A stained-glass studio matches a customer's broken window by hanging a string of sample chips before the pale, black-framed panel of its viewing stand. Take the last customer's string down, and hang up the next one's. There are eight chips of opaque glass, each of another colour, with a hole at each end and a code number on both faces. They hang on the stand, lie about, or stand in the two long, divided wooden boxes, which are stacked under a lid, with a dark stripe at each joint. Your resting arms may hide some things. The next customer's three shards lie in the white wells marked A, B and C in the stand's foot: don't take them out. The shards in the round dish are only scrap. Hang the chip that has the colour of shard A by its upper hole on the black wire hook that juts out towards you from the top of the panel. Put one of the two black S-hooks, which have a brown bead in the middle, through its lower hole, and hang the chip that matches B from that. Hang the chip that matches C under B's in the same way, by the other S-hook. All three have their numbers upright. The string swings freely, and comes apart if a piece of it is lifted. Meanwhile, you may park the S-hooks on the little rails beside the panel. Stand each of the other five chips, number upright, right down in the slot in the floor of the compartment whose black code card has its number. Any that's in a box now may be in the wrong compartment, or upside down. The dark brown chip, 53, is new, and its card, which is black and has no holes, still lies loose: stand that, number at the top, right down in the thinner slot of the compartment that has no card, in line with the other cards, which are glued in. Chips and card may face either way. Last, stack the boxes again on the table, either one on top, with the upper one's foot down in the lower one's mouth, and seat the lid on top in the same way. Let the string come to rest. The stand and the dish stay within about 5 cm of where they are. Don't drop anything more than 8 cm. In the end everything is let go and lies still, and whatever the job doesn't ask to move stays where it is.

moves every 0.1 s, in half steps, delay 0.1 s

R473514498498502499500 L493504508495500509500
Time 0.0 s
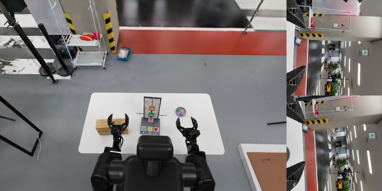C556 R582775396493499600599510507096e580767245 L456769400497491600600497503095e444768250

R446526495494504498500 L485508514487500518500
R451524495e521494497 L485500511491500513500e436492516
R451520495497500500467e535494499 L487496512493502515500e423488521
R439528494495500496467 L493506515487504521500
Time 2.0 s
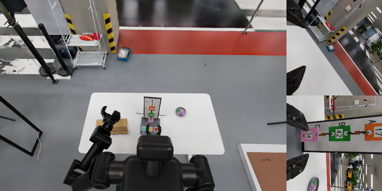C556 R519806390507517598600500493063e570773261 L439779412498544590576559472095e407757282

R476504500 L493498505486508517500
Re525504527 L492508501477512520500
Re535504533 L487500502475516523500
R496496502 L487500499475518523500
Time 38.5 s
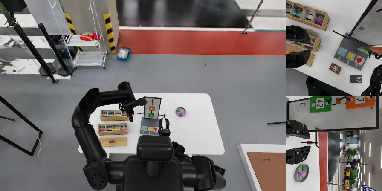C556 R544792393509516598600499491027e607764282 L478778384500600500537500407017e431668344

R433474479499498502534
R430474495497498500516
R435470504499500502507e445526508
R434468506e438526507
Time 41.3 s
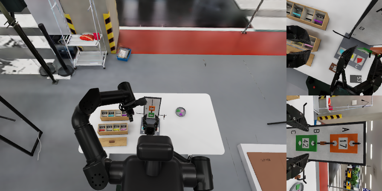C556 R518783400508517598600500492059e587771291 L478778384500600500537500407017e431668344

R502502501500500500460
R502502501500500500460
R500500500500500500460
R500500494500498500460
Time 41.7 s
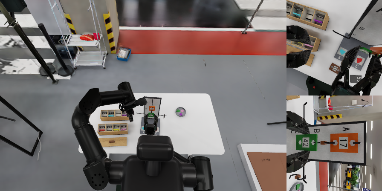C556 R519783400508517598600500492044e587771291 L478778384500600500537500407017e431668344

R498498490500498500460
R498496485
R496496483
R499496486
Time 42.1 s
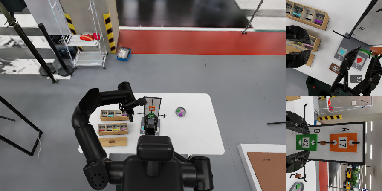C556 R518782398508517598600500492044e588771291 L478778384500600500537500407017e431668344

R499496489
R499494492
R497492495
R498488496
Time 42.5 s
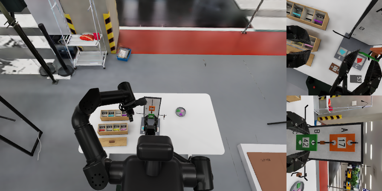C556 R518781397508517598600500492044e589771290 L478778384500600500537500407017e431668344

R500486494
R498488490
R499490486
R494494479
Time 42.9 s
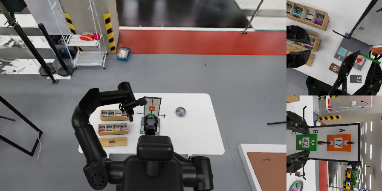C556 R518779395508517598600500492044e589771290 L478778384500600500537500407017e431668344

R491496476
R492500482
R489500488
R487500491
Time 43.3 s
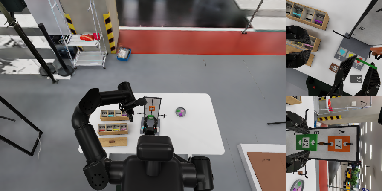C556 R517778392508517598600500492044e588771288 L478778384500600500537500407017e431668344

R482500490e478508486
R484500491e478508486
R485502493
R487500494
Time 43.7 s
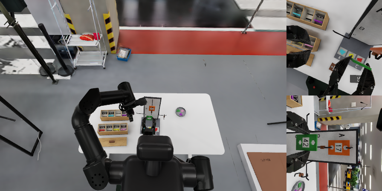C556 R514778391507517598600500493044e586772287 L478778384500600500537500407017e431668344

R490502494
R494502495
hold
hold
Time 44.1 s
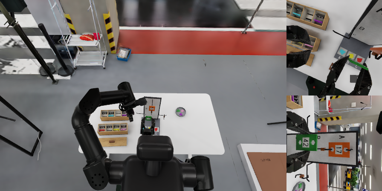C556 R512778390506517598600500494044e584772287 L478778384500600500537500407017e431668344

hold
R471512496500490500490
R443524495500480500490
R454518497500484500490
R454516497500484500490
R439520497500478500490
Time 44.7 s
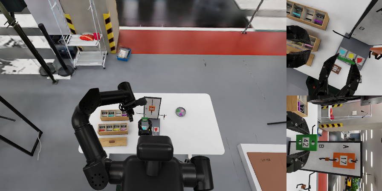C556 R501783389493517598600500507044e584772288 L478778384500600500537500407017e431668344

R430528495500474500490
R432528496500476500490
R437526496500478500490
R444520497500480500490
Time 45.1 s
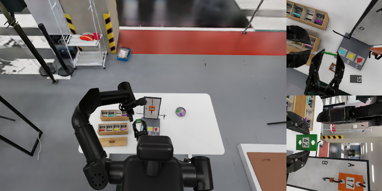C556 R488788388477518596597500523044e583772291 L478778384500600500537500407017e431668344

R456518499500484500490
R464512498500486500490
R470510498500490500490e499496523
R476508500500492500490e499494523
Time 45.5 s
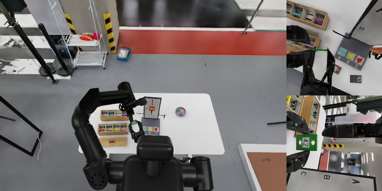C556 R481791387469518593595500531044e582772293 L478778384500600500537500407017e431668344

R480506501501492498490
R483504501503494500490
R484504500502494501490
R484504500500494500490
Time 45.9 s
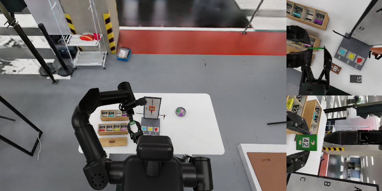C556 R478793387465517592593500536044e581771296 L478778384500600500537500407017e431668344

R484502500500494500490
R487502499
R494500500
Re502496513
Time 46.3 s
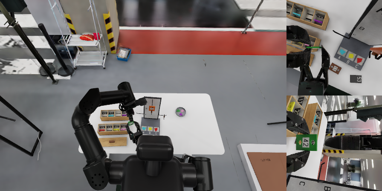C556 R477793387463517591593500537044e581771296 L478778384500600500537500407017e431668344

Re504496511
hold
hold
hold
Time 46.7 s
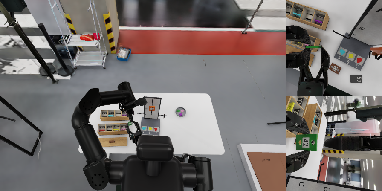C556 R476793387463517591593500538044e581771297 L478778384500600500537500407017e432669345

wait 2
L498516499499498502500
L498532499497498500500
L497542497494498500500
L494544498494498500500
L497528497497498500483
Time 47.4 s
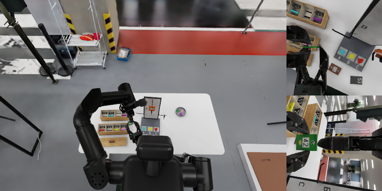C556 R476793387463517591593500538044e581771297 L478785384500600497538498408015e432671346

L497512497499498502483
L500502500500500500489
hold
hold
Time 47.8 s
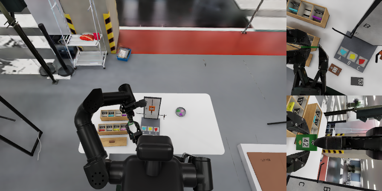C556 R477793387463517591593500538044e581771297 L477786384500600497538498408005e433672347

hold
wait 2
R500500500500500500517
R500500500500500500517
R500500500500500500516
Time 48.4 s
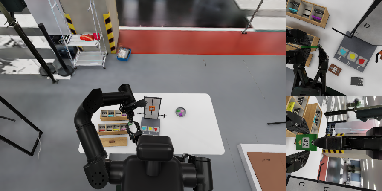C556 R477793387463517591593500538055e581771297 L477786384500600497538497408005e433672347

R500500500500500500508
hold
hold
hold
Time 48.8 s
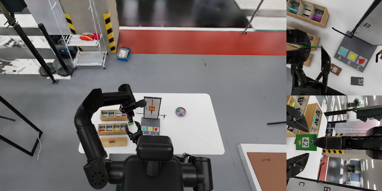C556 R477793387463517591593500538060e582771297 L477786384500600497538497408005e433672347

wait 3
R503498487
R510496474
R532486467500506500500 L495502512
R549476468500512500500e534496485 L492504522
R557466486500516500466e530496489 L475504523500502500496
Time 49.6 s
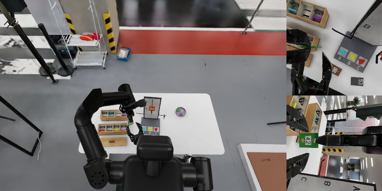C556 R484789382469517593595500532057e586770295 L476786386500600497538497407005e431673346

R558464503497518500466 L463504518500506500496
R563460513499522502473 L454504516501506498496
R543472511502516501489 L470502511
R543476508500514500500 L463502512501504498496
